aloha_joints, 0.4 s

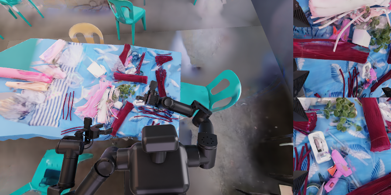R joints -48 -24 62 -112 -128 1 -87, 427 45 129, 30 26 -92, -25 -91 -33, 100. L joints 59 40 60 -143 59 66 -33, 243 329 112, 39 -48 -79, -40 -86 32, 90. Camera -11 46 1232, 39 -2 -92, -7 -100 -1
[1.028, 0.705, 1.042, -2.495, 1.033, 1.145, -0.582, 0.84, -0.843, -0.427, 1.074, -1.951, -2.237, 0.024, -1.511, 0.93]

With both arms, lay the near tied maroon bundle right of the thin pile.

[1.100, 0.748, 1.070, -2.433, 0.984, 1.117, -0.705, 0.84, -0.824, -0.362, 1.183, -1.997, -2.169, -0.212, -1.474, 0.93]
